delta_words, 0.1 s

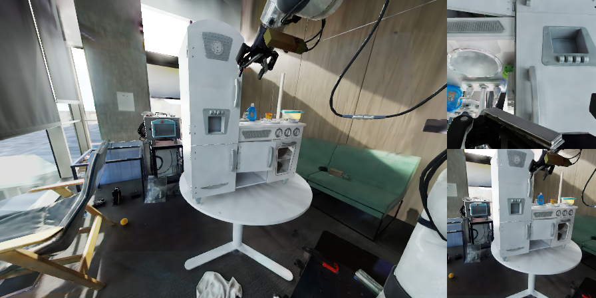R 96 -118 626, -27 75 61, -92 -2 -38, 89. Camera 88, 1 28 96, 100 -3 0

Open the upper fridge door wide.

R left 15 up 29 away 24 tipaway 4 cw 2 tipleft 1
